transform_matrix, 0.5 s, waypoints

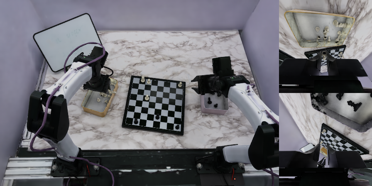R 326 -220 128, 52 12 -85, -85 -8 -53, 27. L 316 183 101, 17 3 -99, 96 -24 16, 18. Camera -169 45 953, 48 -1 -88, -2 -100 1
right matrix: 0.128 -0.846 0.518 0.326 -0.990 -0.078 0.117 -0.220 -0.058 -0.528 -0.848 0.128; gripper: 0.027
left matrix: 0.234 0.958 0.168 0.316 0.970 -0.242 0.026 0.183 0.066 0.157 -0.985 0.101; gripper: 0.018

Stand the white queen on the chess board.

right matrix: 0.366 -0.746 0.557 0.313 -0.921 -0.202 0.335 -0.110 -0.137 -0.635 -0.760 0.162; gripper: 0.026
left matrix: 0.285 0.956 -0.070 0.330 0.926 -0.293 -0.237 0.081 -0.247 0.003 -0.969 0.111; gripper: 0.000
